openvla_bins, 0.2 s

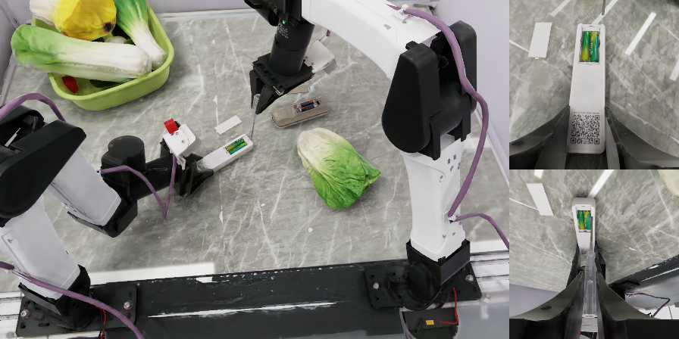R 14 -125 725, -14 54 83, 59 72 -37, 14. L -105 -10 796, 76 -36 55, 61 70 -38, 35. Camera 715, 0 -49 -87

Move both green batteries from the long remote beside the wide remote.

128 128 127 129 128 128 0 130 130 127 128 128 126 59
